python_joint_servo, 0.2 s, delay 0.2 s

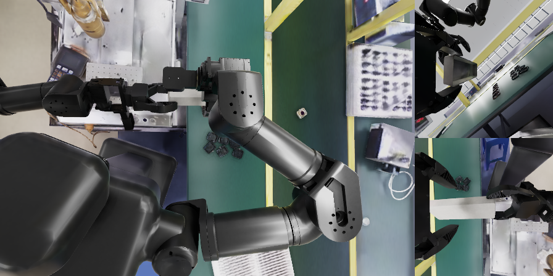R joints 62 -120 -76 -137 -18 54 84, 359 -198 219, 0 0 -100, 94 34 0, 94. L joints -20 41 -54 -127 -98 -11 -1, 334 -121 173, 35 -94 0, 66 25 -71, 83. Camera 193 -141 850, 7 -17 -98, 33 -93 18
right.servo_j([1.083, -2.094, -1.326, -2.389, -0.312, 0.949, 1.467])
right.gripper.move(0.094)
left.servo_j([-0.349, 0.723, -0.935, -2.210, -1.703, -0.193, -0.022])
left.gripper.move(0.083)

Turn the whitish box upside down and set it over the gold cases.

right.servo_j([1.082, -2.095, -1.322, -2.389, -0.311, 0.946, 1.468])
left.servo_j([-0.434, 0.765, -1.048, -2.248, -2.378, -0.130, 0.033])
left.gripper.move(0.060)
